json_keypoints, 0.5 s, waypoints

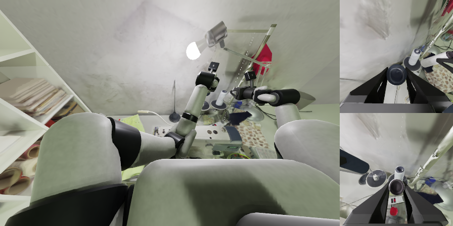R 575 -338 359, 86 19 -47, 21 -98 0, 30. L 609 -181 387, 74 -45 -50, -53 -85 -1, 41. Base. Camera 64 62 695, 70 0 -72, 0 -100 0
{"right": {"points": [471.3, -361.1, 415.3, 569.5, -313.9, 359.1, 580.2, -362.8, 359.1]}, "left": {"points": [520.6, -126.8, 447.8, 592.8, -207.0, 387.1, 624.9, -155.1, 387.4]}, "base": [0.0, 0.0, 0.000]}

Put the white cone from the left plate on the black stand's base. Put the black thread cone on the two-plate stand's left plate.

{"right": {"points": [471.5, -361.0, 415.5, 572.9, -328.5, 359.3, 577.2, -348.0, 359.3]}, "left": {"points": [555.5, -146.0, 433.0, 627.3, -203.2, 355.1, 638.0, -186.2, 355.1]}}
